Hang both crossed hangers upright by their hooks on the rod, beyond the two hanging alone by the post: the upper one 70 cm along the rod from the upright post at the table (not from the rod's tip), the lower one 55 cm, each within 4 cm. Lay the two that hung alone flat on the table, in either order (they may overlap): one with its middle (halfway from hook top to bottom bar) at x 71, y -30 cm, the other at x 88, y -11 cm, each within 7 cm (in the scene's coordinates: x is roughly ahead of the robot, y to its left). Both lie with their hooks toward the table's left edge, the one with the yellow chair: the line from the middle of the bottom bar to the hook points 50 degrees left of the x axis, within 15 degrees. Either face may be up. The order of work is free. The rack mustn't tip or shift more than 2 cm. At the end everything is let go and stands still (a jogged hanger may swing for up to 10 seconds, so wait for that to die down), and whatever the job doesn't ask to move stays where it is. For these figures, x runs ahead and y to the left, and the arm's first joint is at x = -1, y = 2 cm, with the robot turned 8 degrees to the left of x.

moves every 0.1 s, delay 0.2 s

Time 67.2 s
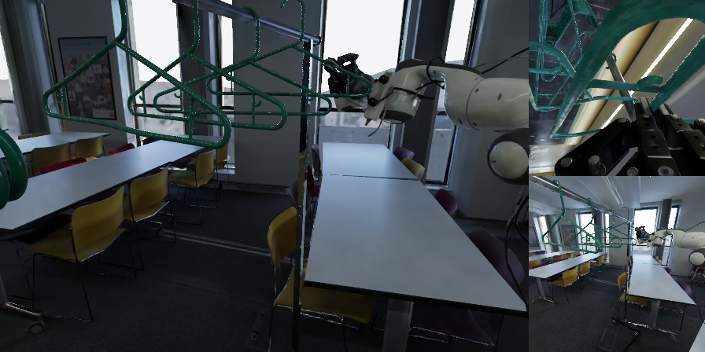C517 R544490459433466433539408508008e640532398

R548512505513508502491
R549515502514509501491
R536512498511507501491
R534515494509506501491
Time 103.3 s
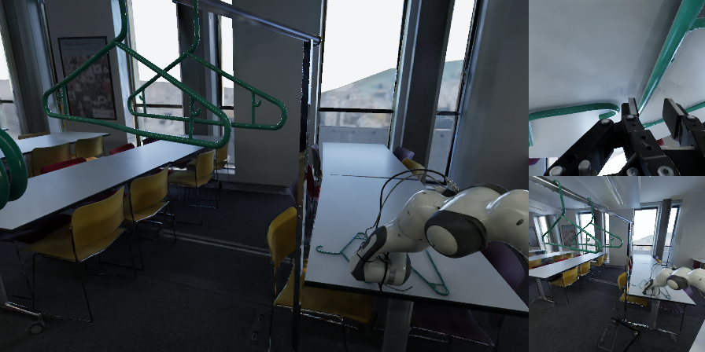C517 R616678543505566575403485520032e620573413

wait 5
R500488498
R499476495
R499455490500500500540
R499438485500500500540
R499432482500500500540
R501435479499501500540
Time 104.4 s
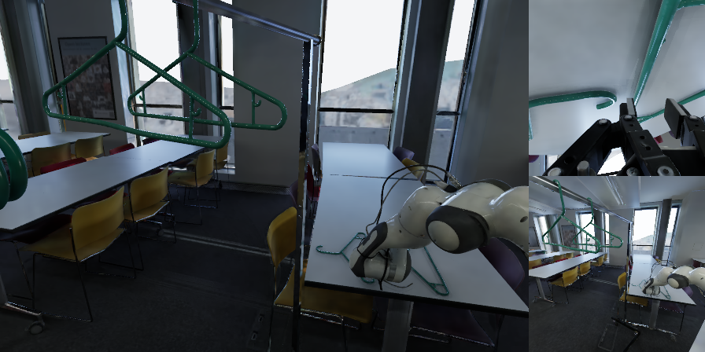C517 R615670543505565576403484520045e620568411

R503457480497501500533
R504478483496502500524
R505494488497502500514
R505501492498502499505
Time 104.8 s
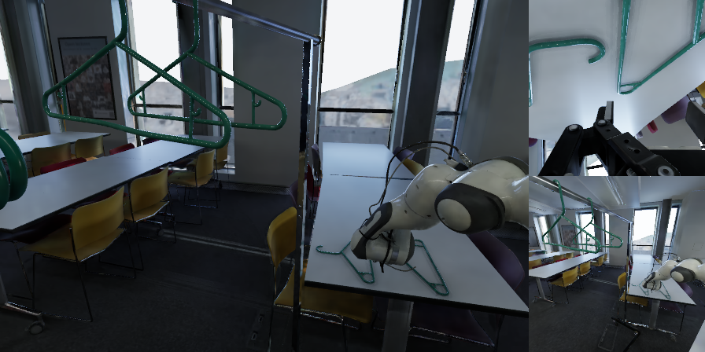C517 R614653540504565576403484519082e620556406

R504502496
R503500498
hold
hold
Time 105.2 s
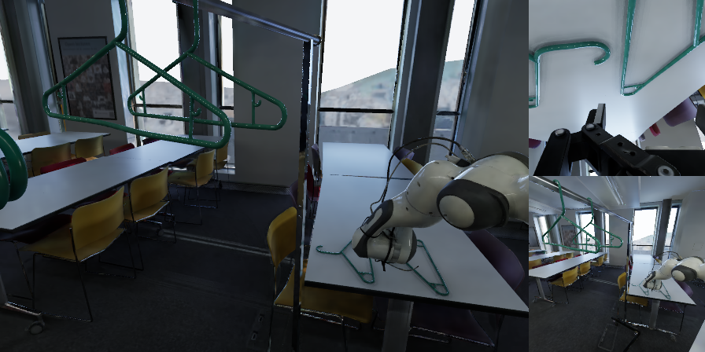C517 R616653537506566575403485520088e619554404

hold
R500501502
R501501502
R500501502
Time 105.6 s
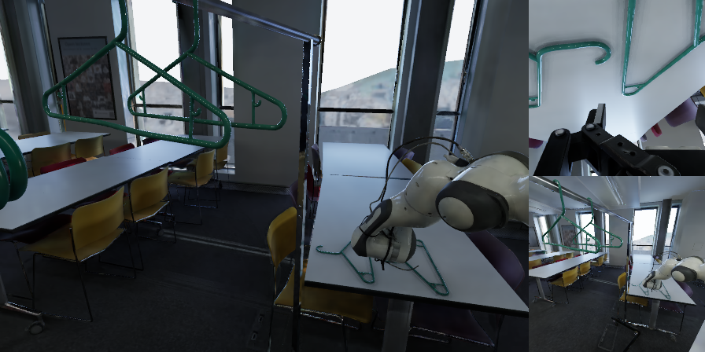C517 R615653537506566575403485521088e618554403

R500501502
R500501502
R500500502
R500500502
R499499503
R499499503
R499499503
R500500502
hold
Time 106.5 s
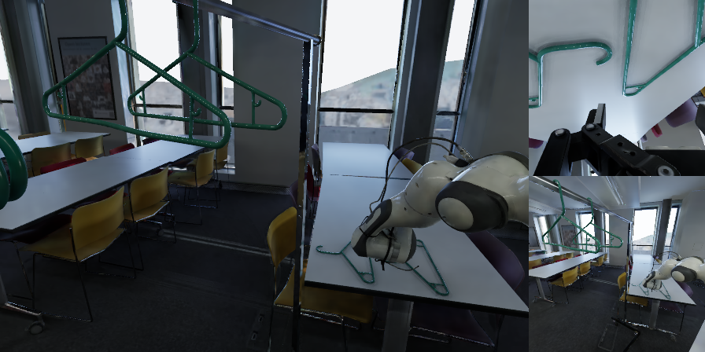C517 R615653537506566575403485521088e618554403

hold
hold
hold
hold
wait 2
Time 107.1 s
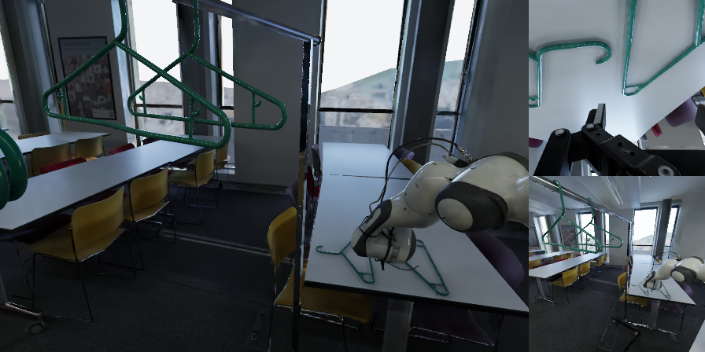C517 R616653538506566575403485521088e618554403

hold
hold
hold
hold
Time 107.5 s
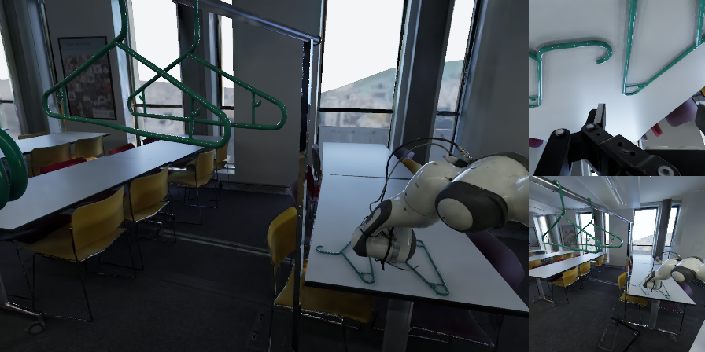C517 R616653538506566575403485521088e618554403

hold
hold
hold
hold
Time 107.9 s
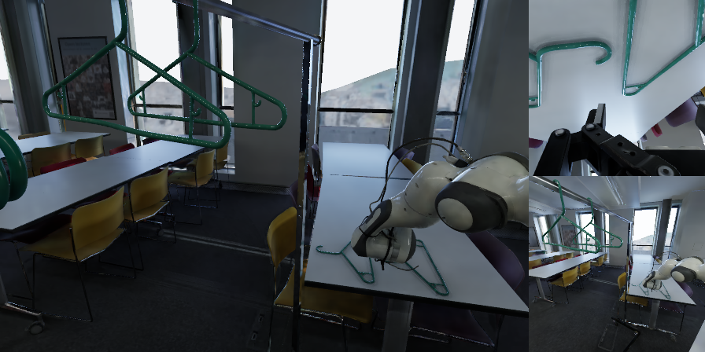C517 R615653538506566575403485521088e618554403

hold
hold
hold
hold
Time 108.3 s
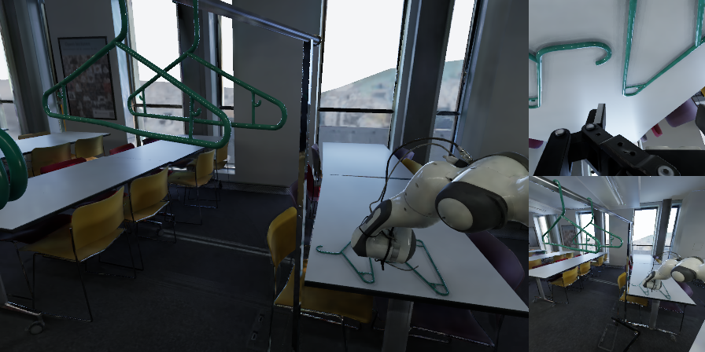C517 R616653538506566575403485521088e618554403

done
